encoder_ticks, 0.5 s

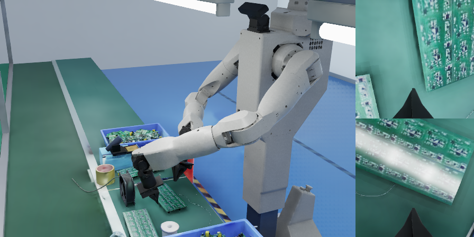R joints -29 -34 64 105 -89 -47 -57, 488 -2 58, 38 19 -91, 44 -90 0, 0. L joints 67 27 -94 -58 4 25 82, 631 145 57, -32 -2 -95, -94 10 31, 0. Torso joints -206. Base. Camera 1114 1550 961, -36 -87 -34, -93 38 0
1718,1666,2781,3248,1030,1509,1399,0,2816,2357,980,1390,2091,2331,2979,0,-206,0,0,2048

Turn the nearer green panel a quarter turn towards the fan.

1661,1648,2850,3246,995,1560,1404,0,2797,2350,998,1403,2077,2324,2983,0,-206,0,0,2048
